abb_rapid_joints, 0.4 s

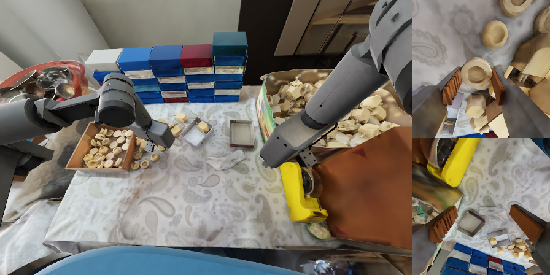R joints 49 81 -87 -64 -95 40, 383 -135 200, -1 0 -100, -64 77 1, 68. L joints -24 61 -96 -91 91 127, 448 241 50, 0 0 -100, 25 97 0, 34. Base. Head 7 60. Camera 227 9 541, 49 11 -87, 13 -99 -5
T_ROB_R: MoveAbsJ [49.3,80.7,-87.4,-63.6,-95.1,39.9], vmax, fine, tool0;
T_ROB_R: g_MoveTo 68.0;
T_ROB_L: MoveAbsJ [-24.2,60.7,-96.3,-91.1,90.6,127.4], vmax, fine, tool0;
T_ROB_L: g_MoveTo 34.0;
Set_base [0.0,0.0,0.0];
Set_head [7.3,60.1];

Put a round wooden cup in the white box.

T_ROB_L: MoveAbsJ [-26.0,82.1,-71.3,-92.9,91.4,142.6], vmax, fine, tool0;
T_ROB_L: g_MoveTo 28.3;
Set_head [7.2,59.9];
